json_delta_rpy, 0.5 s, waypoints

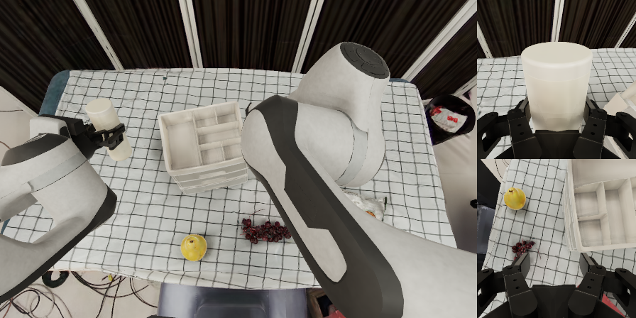R 500 -34 288, -8 33 -94, 98 21 -1, 62. L 583 361 236, 77 -13 -62, -10 -99 8, 58. Camera 281 -10 861, 36 4 -93, 9 -100 -1

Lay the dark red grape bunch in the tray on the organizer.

{"right": {"position": {"x": -95.3, "y": -39.4, "z": -18.9}, "rotation": {"roll": -8.1, "pitch": -2.3, "yaw": -4.2}}, "left": {"position": {"x": 15.9, "y": -10.4, "z": -67.5}, "rotation": {"roll": 1.3, "pitch": -14.5, "yaw": -6.5}, "grip": 0.21}}
